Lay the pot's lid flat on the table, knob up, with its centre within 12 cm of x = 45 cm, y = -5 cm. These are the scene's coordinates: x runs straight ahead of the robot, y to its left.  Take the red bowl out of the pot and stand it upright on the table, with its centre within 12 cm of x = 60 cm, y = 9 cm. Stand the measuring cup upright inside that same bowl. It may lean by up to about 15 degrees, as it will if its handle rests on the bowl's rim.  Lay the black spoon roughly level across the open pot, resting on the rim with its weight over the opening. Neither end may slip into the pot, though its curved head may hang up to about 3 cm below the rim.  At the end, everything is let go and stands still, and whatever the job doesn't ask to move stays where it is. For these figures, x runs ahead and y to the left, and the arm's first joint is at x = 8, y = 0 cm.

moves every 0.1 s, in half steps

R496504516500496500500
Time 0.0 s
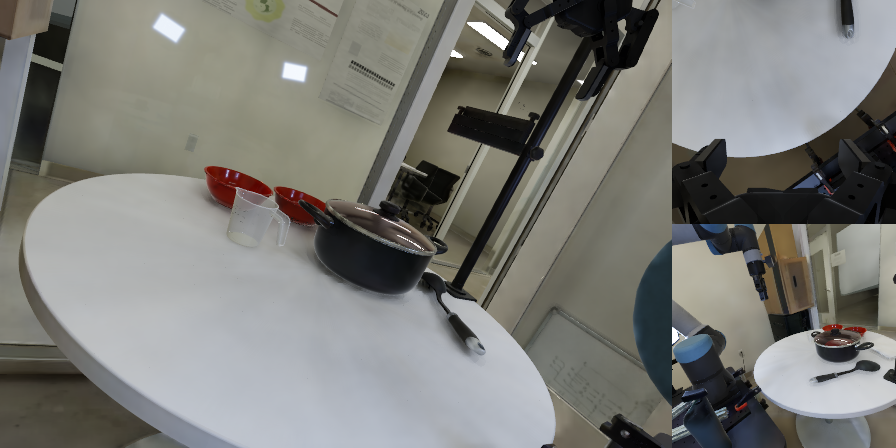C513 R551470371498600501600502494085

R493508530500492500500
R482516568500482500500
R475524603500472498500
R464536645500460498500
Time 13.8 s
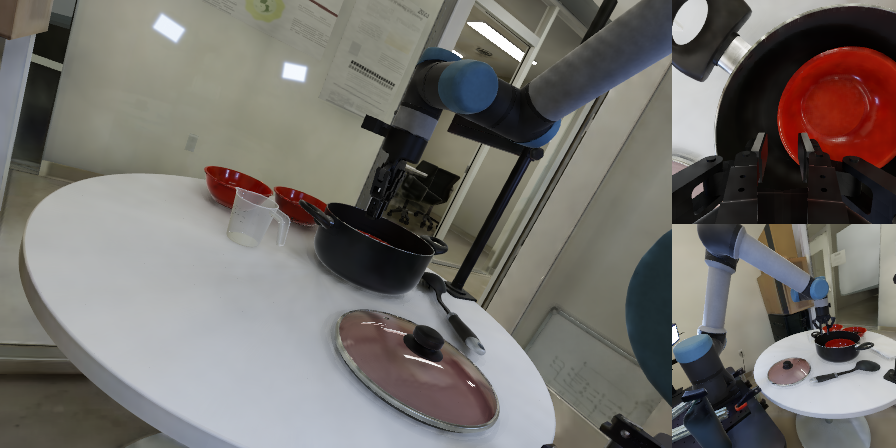C513 R535535443500600500540500591025

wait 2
R504514498500496502500
R506528498500490502500
R510562496498484502500
R512592496498480500500
R510610496498484500500
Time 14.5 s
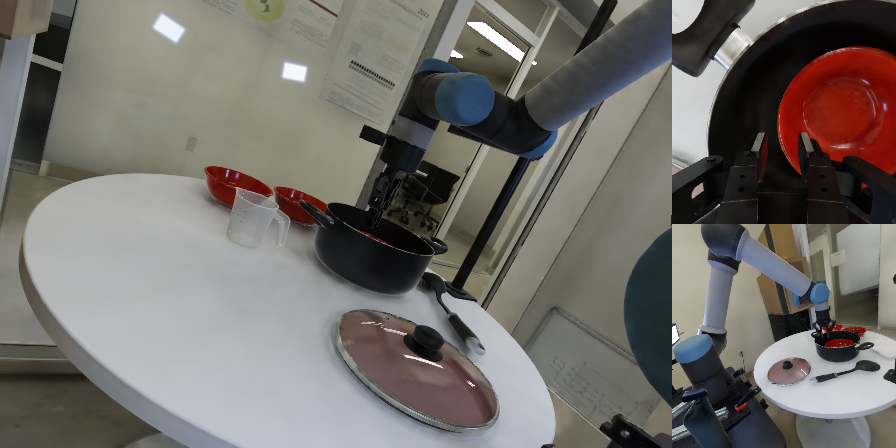C513 R535540443500600500536500593025

R508618496500490500500
R504602498
R504584498
R504556498
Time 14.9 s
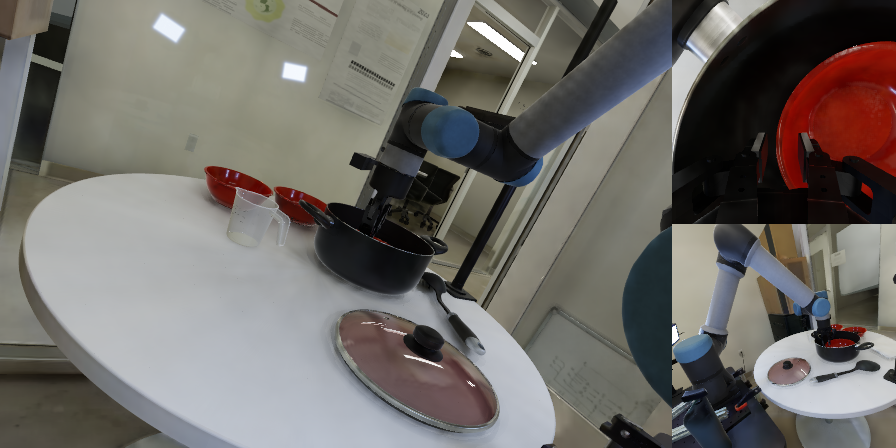C513 R536554443500600500532500595025

R504534498
R502518498
R502508500
R502500500498502500482
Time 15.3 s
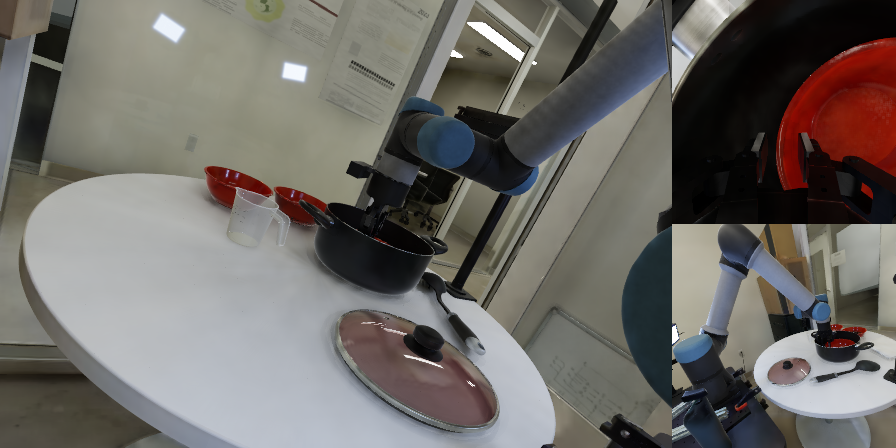C513 R536557442500600500532500595025

R502494500498502500482
R502490500500502500475
R500486502500500500475
R500474502500500500482
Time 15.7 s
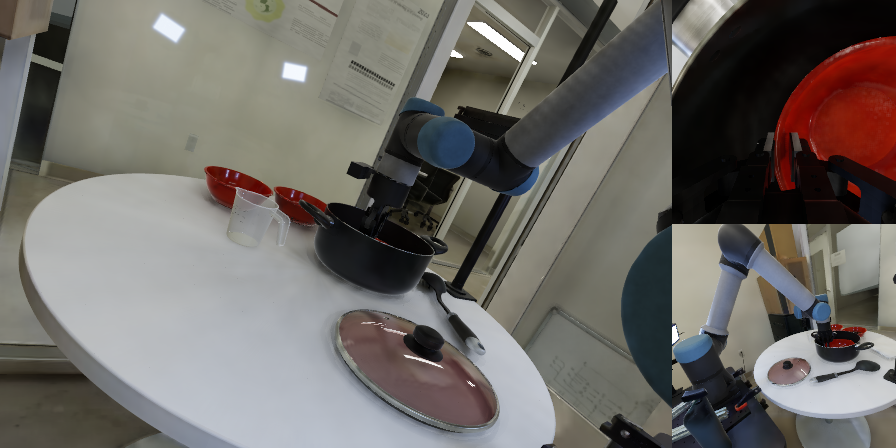C513 R536557442500600500532500595011

R500464500502500500490
R500444500504500498490
R500426498508500498490
R500420496510500498491
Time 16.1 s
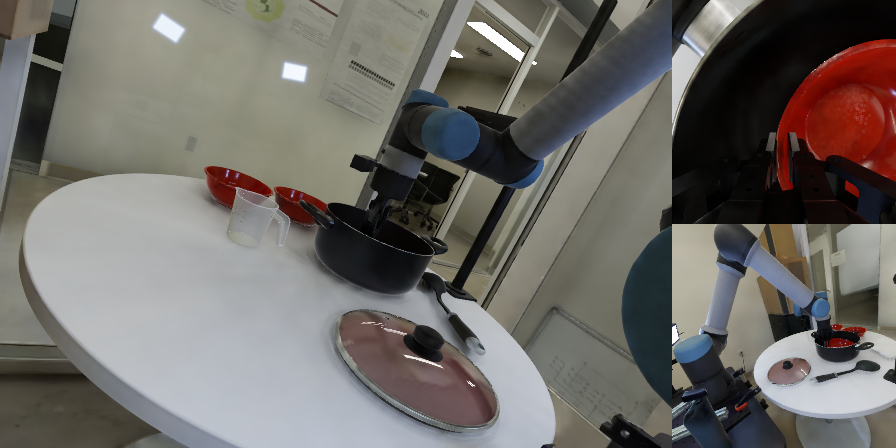C513 R536554442500600501532499595008

R500418494510500498492
R498436494508500498493
R498456496
R498470498
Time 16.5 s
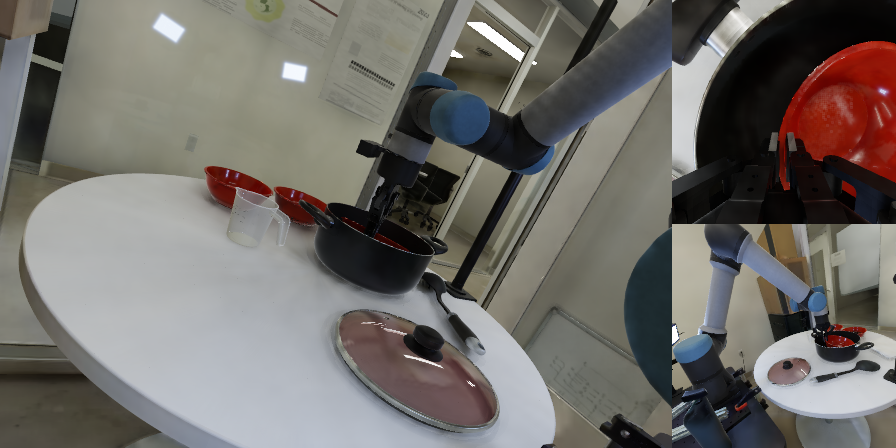C513 R537546442501600504532496595005

R498480498
R498484498
R496486500
R496488500
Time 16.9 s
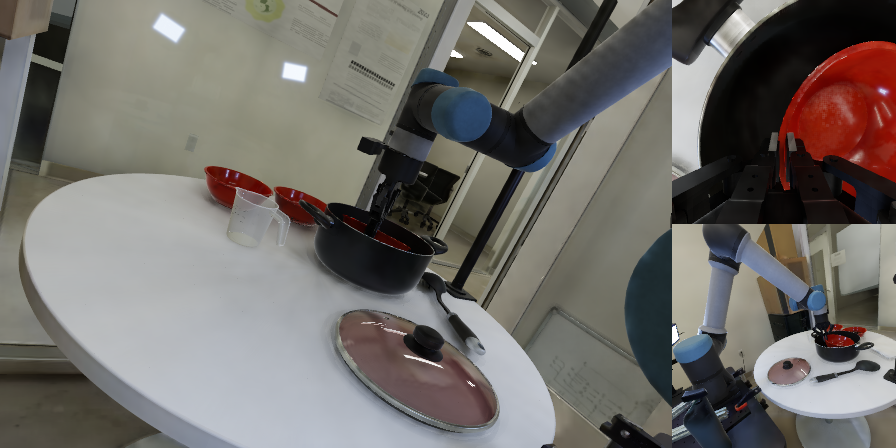C513 R537544442502600505532495594005

R498492500
R498494500
hold
hold
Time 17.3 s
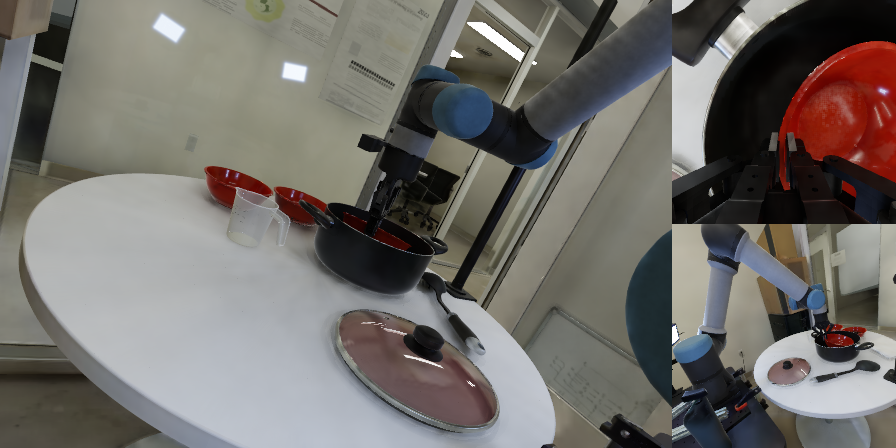C513 R536543441502600505532495595005

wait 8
R502490500504500498496
R502476498510500496496
R504444494524500491496
R504416492536500487496
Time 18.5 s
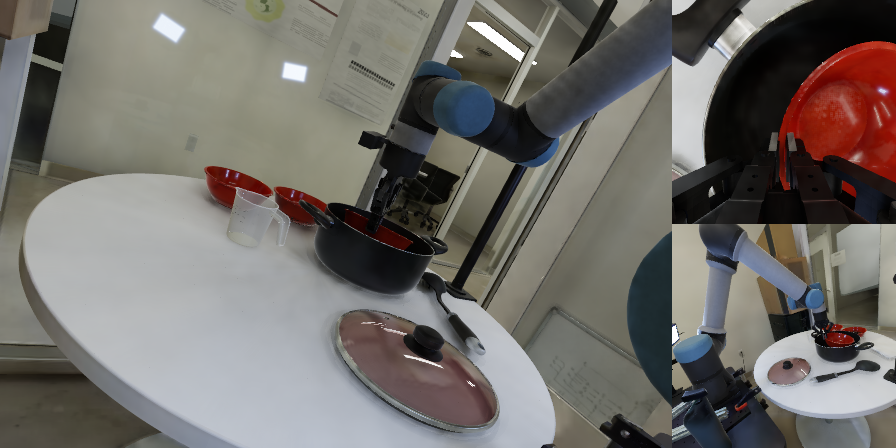C513 R536542442503600508532492594005

R502400488542500487496
R500392484544500485496
R487400470532502489496
R475410455520502494496
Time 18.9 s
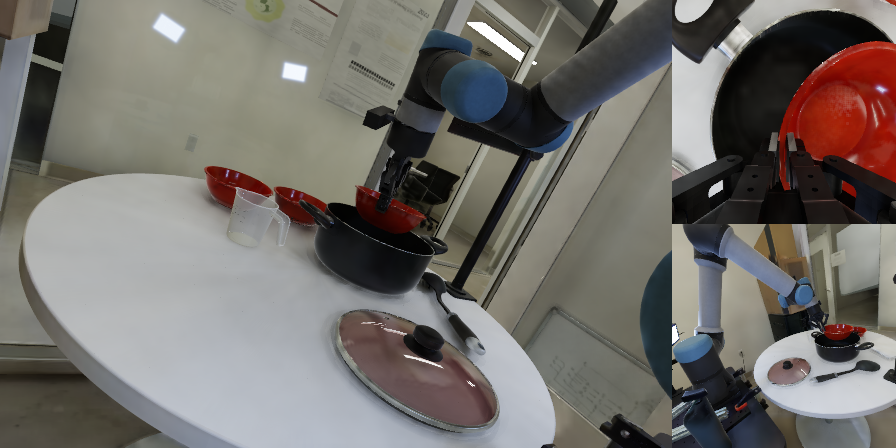C513 R536529440509596525531473591005

R448426419510506496496
R423440386504508498496
R400468352502512500496
R384490329502514500496
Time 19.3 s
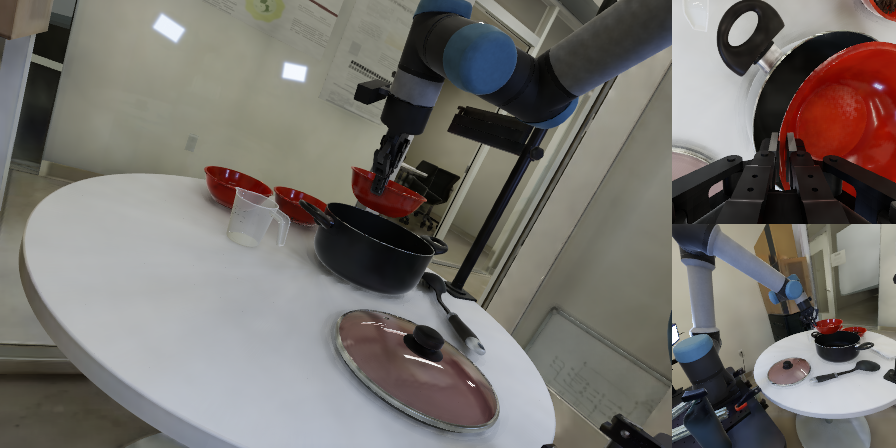C513 R529522431510595528533470589005

R373514315500516500496
R371530309500518500496
R371548309500518498496
R373562311500518498496
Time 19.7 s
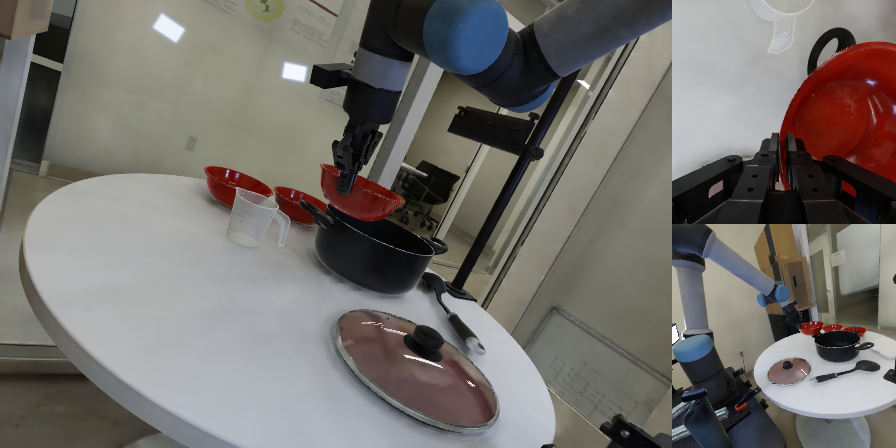C513 R514524409512595528539470587005

R382588323500514498496
R390612331500512498496
R406634354500510498496
R421648374500508500496
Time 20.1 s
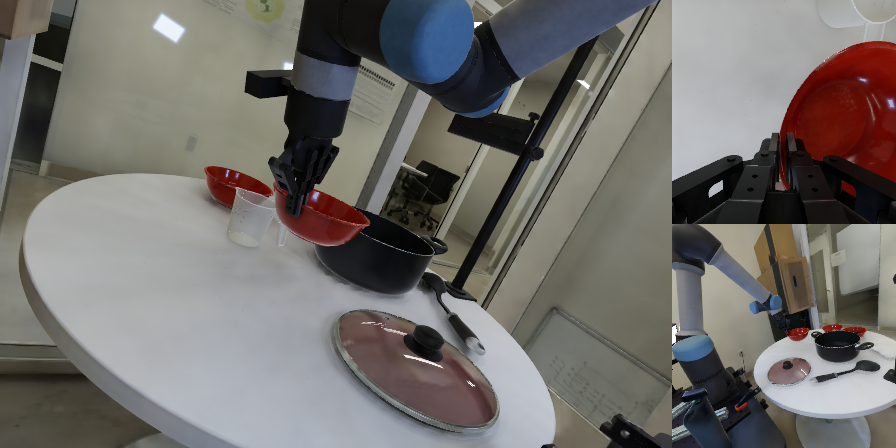C513 R498536387514595527545470584005

R442642403
R458630427
R475602453
R487578472
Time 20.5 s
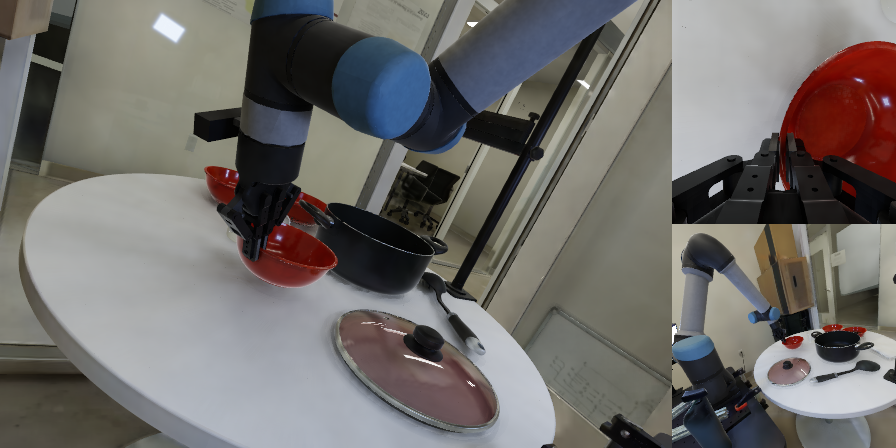C513 R491552378514595527546470583005

R496550486
R502530492
R504516494
R504510496
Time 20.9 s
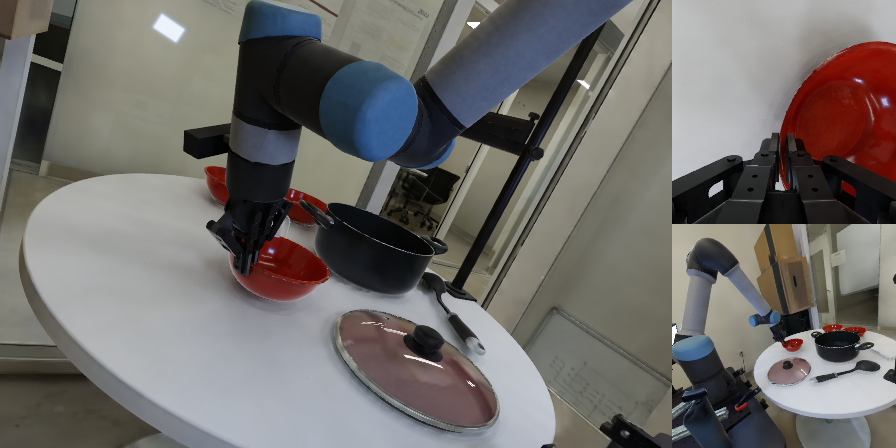C513 R491556377514595527547470583005

R504506496500498498523
R504506496500498498523
R504504496500498498523
R502504498498500498523
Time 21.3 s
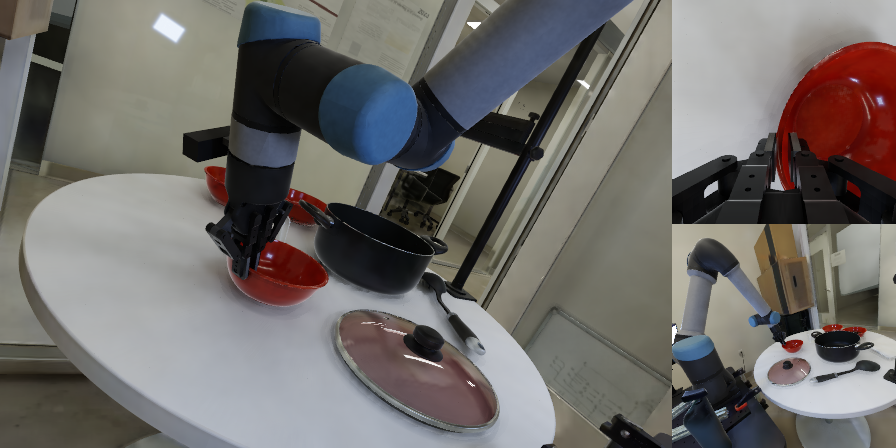C513 R491557376515595527546469583018

R502502498498500500517
hold
hold
hold
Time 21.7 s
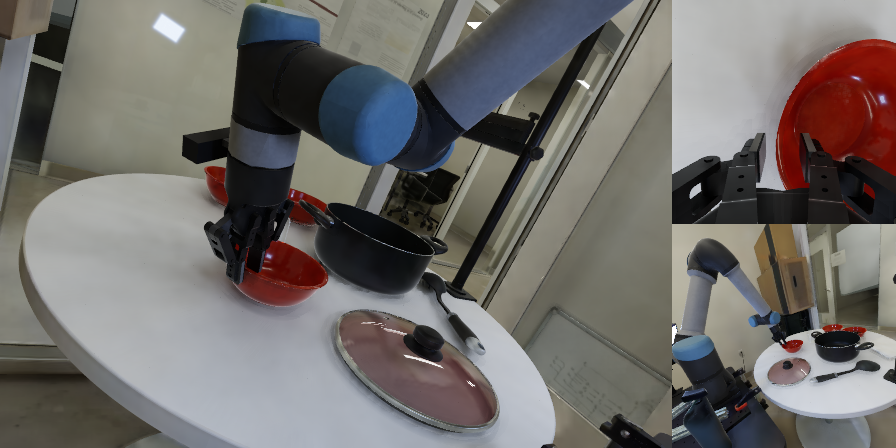C513 R491557376515595526546470584027

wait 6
R498486498
R496474494
R492454492
R488438490
